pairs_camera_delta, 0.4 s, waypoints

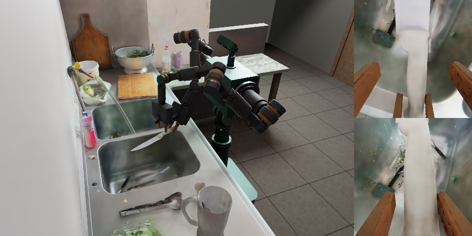R -29 62 1497, -45 89 7, -62 -37 69, 32. L -81 54 1445, -1 89 46, -63 -36 69, 55. Camera 1271, 0 -83 -57

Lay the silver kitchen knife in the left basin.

R: position x=+3 y=+1 z=+0 rotation rx=+0.1 ry=-0.1 rz=-0.3 grip=-32 | L: position x=+1 y=+17 z=+10 rotation rx=+1.2 ry=+0.8 rz=-0.7 grip=+1
